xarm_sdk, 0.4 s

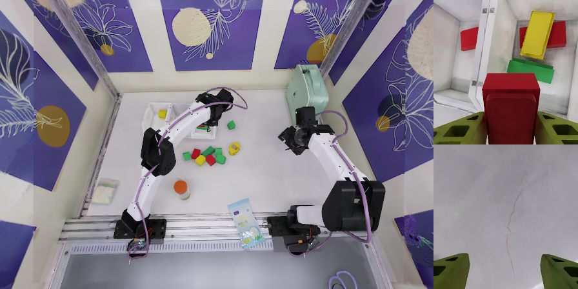R 317 -314 124, 41 -1 -91, -66 -69 -29, 50. L 447 59 129, 48 31 -82, 8 -95 -32, 31. Camera -112 -8 853, 51 0 -86, -2 -100 -1
right.set_servo_cartesian([316.9, -314.4, 124.2, -162.1, -16.8, -49.1])
right.set_gripper_position(461)
left.set_servo_cartesian([447.5, 59.2, 129.1, -158.8, -28.7, -6.0])
left.set_gripper_position(285)

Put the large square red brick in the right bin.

right.set_servo_cartesian([317.0, -314.5, 124.1, -162.1, -16.8, -49.1])
left.set_servo_cartesian([462.9, 70.8, 143.2, -156.4, -32.2, -5.9])
left.set_gripper_position(184)
